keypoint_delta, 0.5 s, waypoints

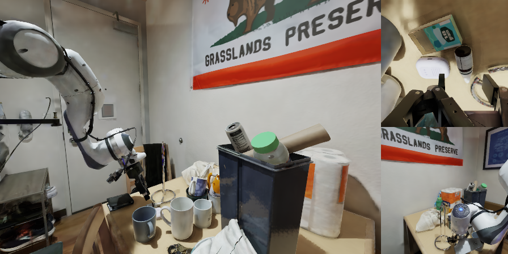R -206 411 687, 44 90 -7, -26 20 95, 53. Camera 481, 0 12 99, 100 0 0

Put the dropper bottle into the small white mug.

R506548500500501505501500496
